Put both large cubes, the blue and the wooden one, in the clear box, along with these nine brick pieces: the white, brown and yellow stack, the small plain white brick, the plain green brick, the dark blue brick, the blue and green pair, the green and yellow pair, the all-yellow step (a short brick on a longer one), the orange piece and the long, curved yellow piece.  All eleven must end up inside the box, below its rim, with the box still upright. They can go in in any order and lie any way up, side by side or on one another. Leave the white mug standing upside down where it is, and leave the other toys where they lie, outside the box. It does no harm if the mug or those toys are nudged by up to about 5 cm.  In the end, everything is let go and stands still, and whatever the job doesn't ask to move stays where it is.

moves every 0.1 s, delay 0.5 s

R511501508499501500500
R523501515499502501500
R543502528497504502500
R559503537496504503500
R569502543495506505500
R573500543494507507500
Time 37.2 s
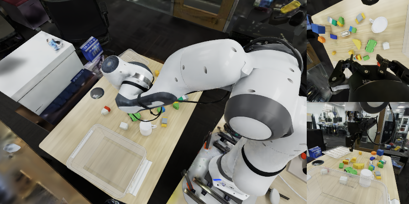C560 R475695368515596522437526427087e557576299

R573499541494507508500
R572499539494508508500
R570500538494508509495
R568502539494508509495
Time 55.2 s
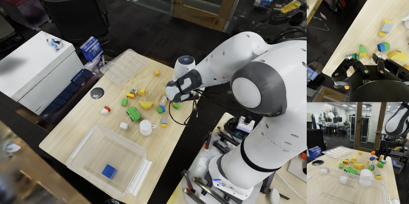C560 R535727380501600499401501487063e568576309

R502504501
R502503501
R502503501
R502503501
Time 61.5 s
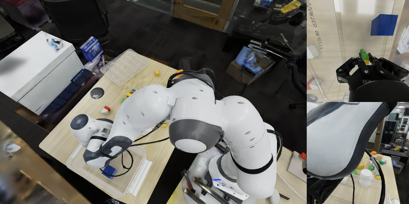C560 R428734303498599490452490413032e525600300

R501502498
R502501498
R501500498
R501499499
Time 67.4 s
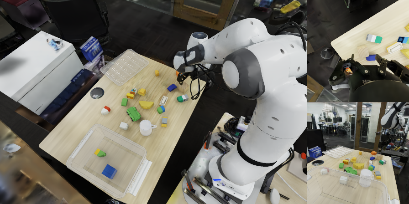C560 R553718411500600498414499448082e570580320

R497503509
R499503506
R500503504
R501501502
hold
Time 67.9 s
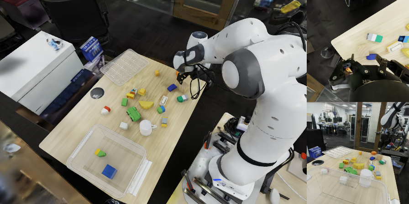C560 R552718412500600500415500448082e570581321

R502499499
R501498498
R501499498
R500499498
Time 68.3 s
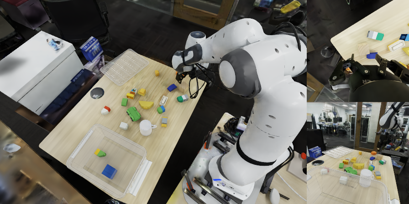C560 R551719414500600500415500447082e569582322

R500499498
R500499498
R500499498
R500499498
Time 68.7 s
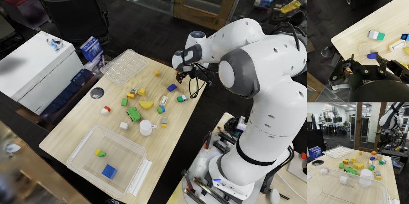C560 R552719415501600500415501447082e568582322

R499509500499494500500
R499518501499489500500
R499530500499484500500
R498540499500481500500
R499540499500486501500
R500537500500492501500
R500528500500497501500
R500521501
R500513498
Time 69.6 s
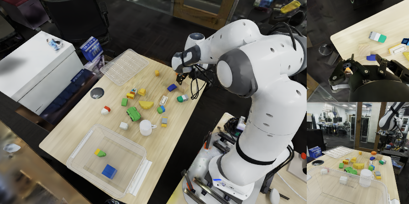C560 R551722414501600500422501438082e567583324

R501507494
R501504494
R500503495
R500502496
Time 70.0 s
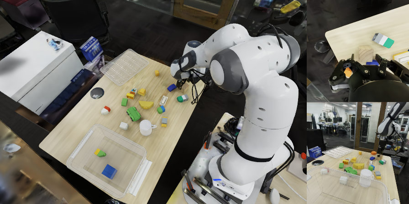C560 R552732413502600500428501431082e566587329

R499501497
R499501498
R499501498
R500501498
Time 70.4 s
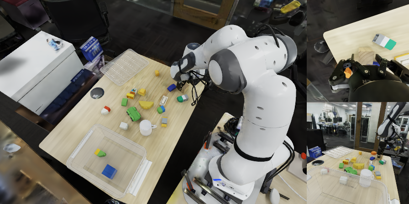C560 R552735413502600500428502431082e565588330

hold
hold
hold
R499498499
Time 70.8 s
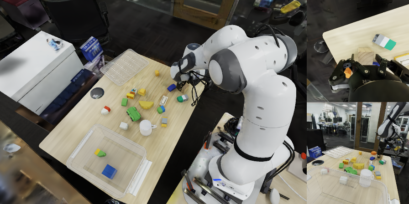C560 R552735412502600500428501431082e565588330

R499498499
R500498499
hold
hold
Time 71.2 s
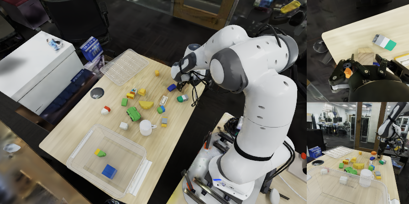C560 R552735412501600500428500431082e566588330

hold
R500499500500500500460
R500500500500500500460
R500500500500500500460
R500500500500500500460
R500500500500500500460
R500500500500500500460
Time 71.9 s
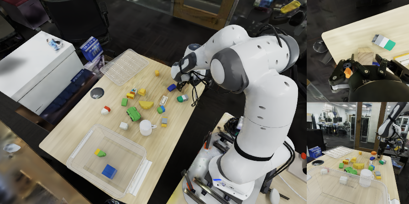C560 R552735412500600500428500431081e566588330

R500500500500500500460
R500500500500500500460
hold
hold
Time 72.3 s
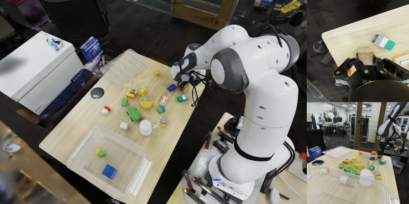C560 R552735412500600500428500431051e566588330

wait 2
R499486494
R497471487
R488450474499499500490
R481433462498498500490
R473426448497498500490
R469426438497498500490
R467434430497498500490
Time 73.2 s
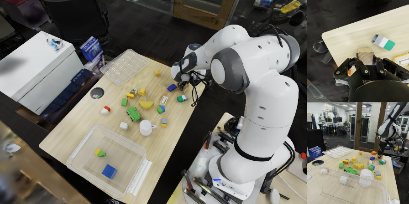C560 R552734412500600500428500431051e567587328

R466442427497498500490
R465451424497498499490
R464457424497497499490
R463464424497497499490
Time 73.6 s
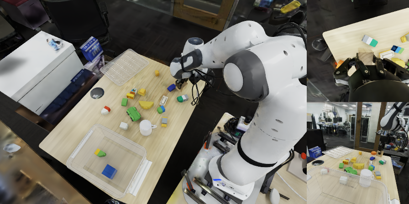C560 R544718403498600500430498428051e570578316

R463468424497497499490
R461473424497497500490
R459476423497498501490
R457480423496498501490
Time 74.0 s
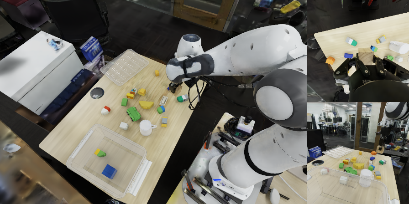C560 R531701383495600496434494426051e577570296

R456482423496498501490
R456486424496497501490
R455488425496497501490
R455492425496497501490
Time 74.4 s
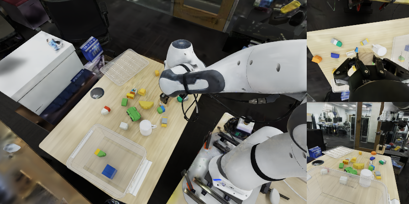C560 R517693361494600493439491422051e584568283

R454494425496498500490
R451497426496498500490
R448499427496498500490
R441504429496498501490
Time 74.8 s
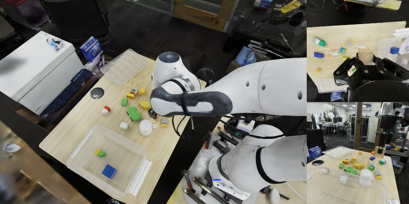C560 R502689337491599490444487418051e588568275

R435509430496498501490
R432524433496499501490
R430537436495499500490
R443559451495499500490
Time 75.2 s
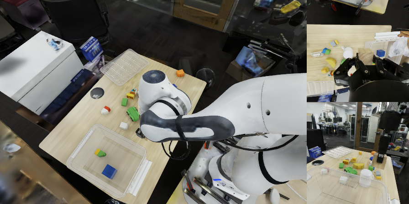C560 R490688313491599486449483416051e589569273

R455577465495500499490
R468586478495501499490
R476587485495501498490
R478572487496501499490
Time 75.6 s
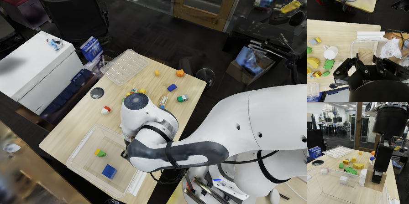C560 R475691292489598484454480414051e582569274

R478557488497501499490
R478540488
R480529489
R487517492
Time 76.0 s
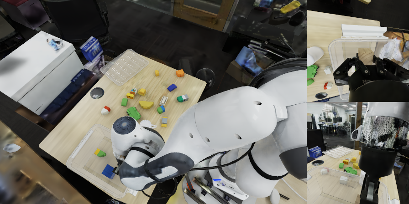C560 R466711282488598482455478413051e563572282

R493510495
R494505496499500501514
R494503497499500501512
R494503496499500500512
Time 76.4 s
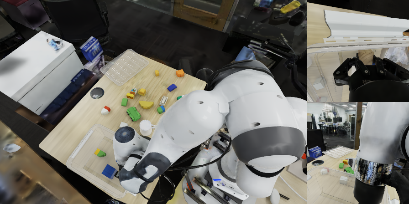C560 R465727280490597480454477414051e548578288

R495504497499500500507
R495504497
R495504497
R495504497
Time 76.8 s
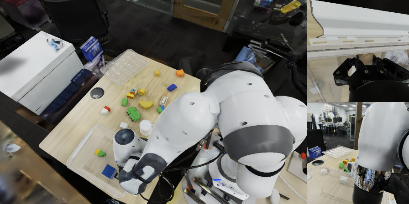C560 R464730279489597479454477414054e545580289

R495503498
R494502498
R495501499
R496501500
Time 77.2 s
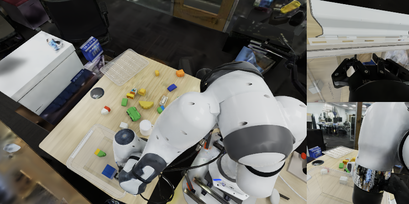C560 R464730279489597479455477414063e545580289

hold
hold
hold
hold
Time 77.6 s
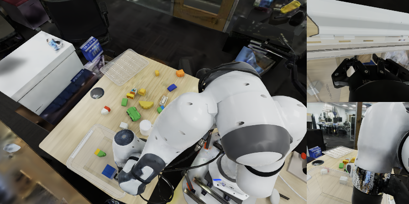C560 R464731278489597479455476414063e544580290

hold
hold
hold
hold
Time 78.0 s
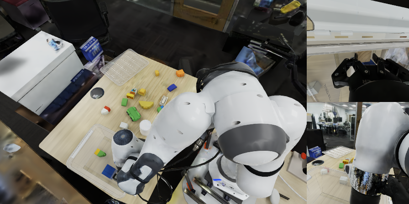C560 R463731278489597478455476414063e544581290

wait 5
R506485503
R511470505
R513445510501502500500
R516424514501504499500
R518411522502509498500
R520407528502514498500
R524417544503517497494
R526430557504519496494
R527451571504522495493
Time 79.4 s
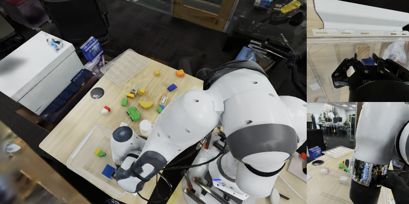C560 R462724280488597478454475414063e549578288

R526466578504523495500
R523482581503524494500
R520490581502525494500
R515498582502526494500
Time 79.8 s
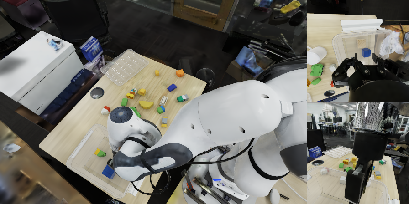C560 R463699290486597481444477421059e568570281

R511504583501527494500
R506512584501527493500
R502518586500527493500
R498525588499526493500
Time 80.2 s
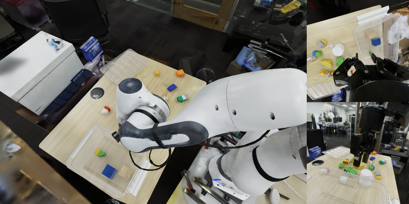C560 R470688314486598490426482435055e576569279

R497529590499526493500
R499534589499525493500
R501538587499525493500
R503541584499524494500
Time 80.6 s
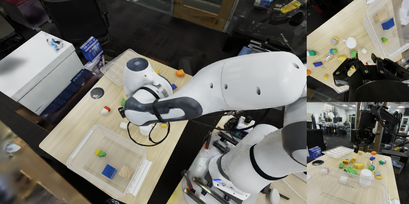C560 R476688340488599497410487457055e573570285

R504544582499522494500
R504547580499520494500
R503550578499518494500
R501549564499514495500
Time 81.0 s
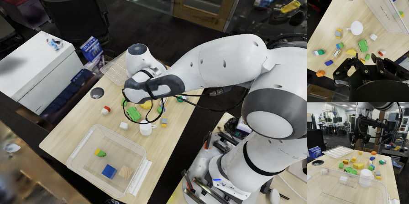C560 R478696367492600500402492482055e564574299

R499546551499511495500
R500532527499507496500
R501517510499504497500
R500505501500502498500
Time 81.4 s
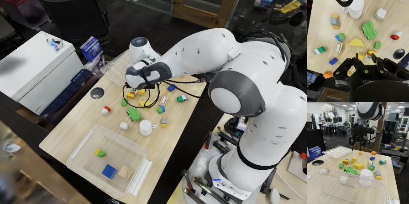C560 R482708391496600501400496505055e555583314

hold
R499497500
R500497500
R500498499
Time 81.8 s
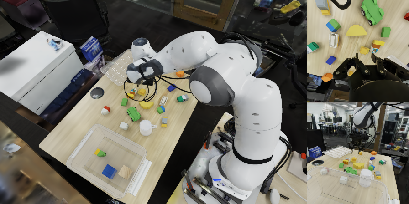C560 R484721404499600500401499515055e549592325

R500498499
R500498499
R501499499
R502499499
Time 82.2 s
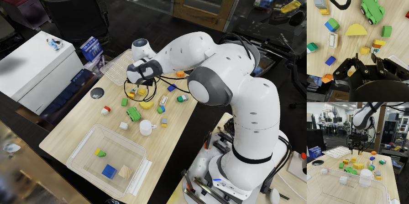C560 R484721405499600500401499516055e548593325

R503499499
R502499499
hold
hold
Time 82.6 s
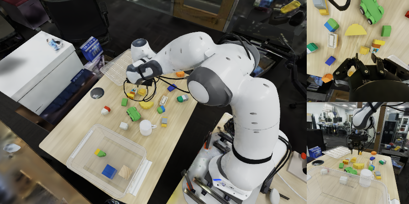C560 R483721405499600500401499517055e548593325

hold
hold
hold
hold
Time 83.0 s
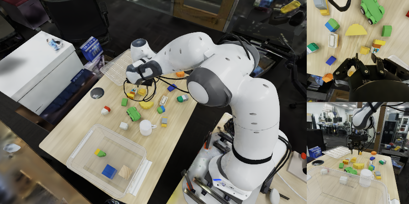C560 R484721404500600500401500517055e548593325

hold
R501500499500493500508
R501499498500486500508
R500503499499474500507
R498507499499465500500
R497511501499458501500
R497515504498454501500
R497518506498452502500
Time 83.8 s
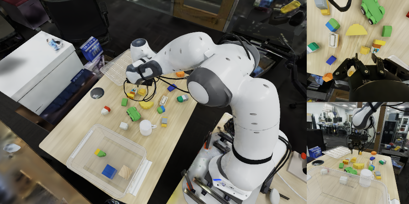C560 R484721404501600500401501514060e548593325

R496520507498452502500
R494520508499451502500
R492520507499451503500
R491521507499454503500
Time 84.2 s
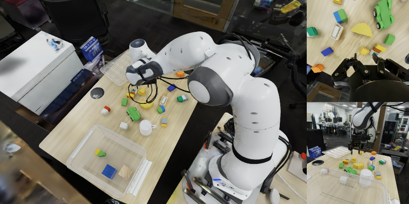C560 R484721404502600501402502481064e548594326

R491522507499457504500
R491526508500469504500
R491531509500481505500
R490530508500490505500
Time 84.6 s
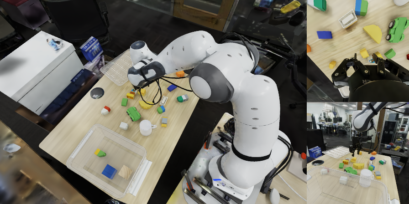C560 R485725403504600500422503437064e550595329

R490528508500494505500
R492520505501496505500
R495513502501497505500
R496508502501497504500
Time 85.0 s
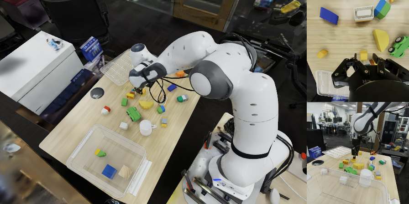C560 R485729403505600499451501413064e551598332

R496506502501497504500
R496505502501498504500
R496505502501498504500
R496505502501498504500
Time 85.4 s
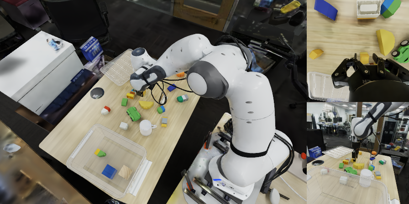C560 R485735403504600499455501411064e550601335

R496505502501498504500
R497505501500498504500
R498505501500499503500
R499504501
R499502500
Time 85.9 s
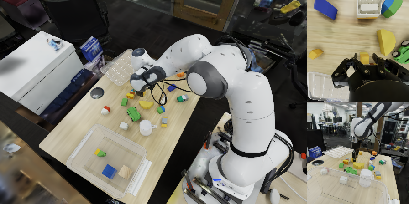C560 R485736403504600499456501410064e550601335

R498500499
R498499499
hold
hold
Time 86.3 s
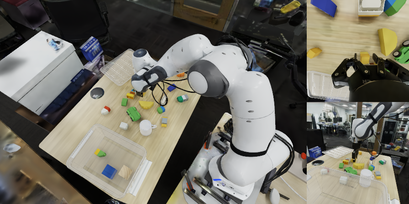C560 R484737404501600500457500410064e551601336

hold
hold
R500499501500500500460
R500499500500500500460
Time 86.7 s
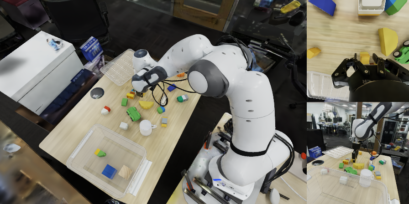C560 R484737403500600500457500410064e551602336

R500499500500500500460
R500499500500500500460
R500499500500500500460
R500499500500500500467
R500499500500500500467
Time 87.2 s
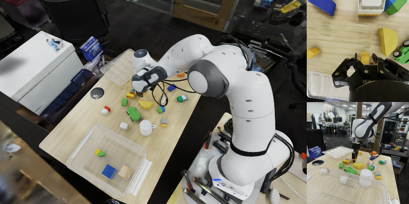C560 R484737403500600500457500410056e551602336

R500499500500500500467
hold
hold
hold
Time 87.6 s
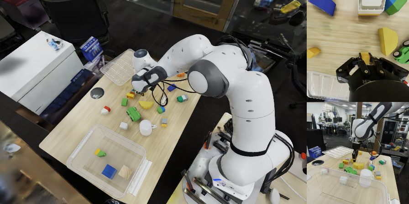C560 R484737403500600500457500410032e551602336

hold
R502484497
R503469494
R501444486499500500490
R500426476497500499490
R496417461494500498490
R493416450493500498490
R489426437492500499490
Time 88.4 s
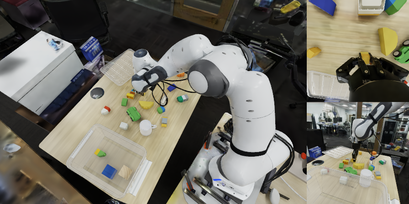C560 R484736404500600500457500410032e551600335

R486437429492500499490
R483452422492501498490
R481461419491502498490
R479471416491503498490
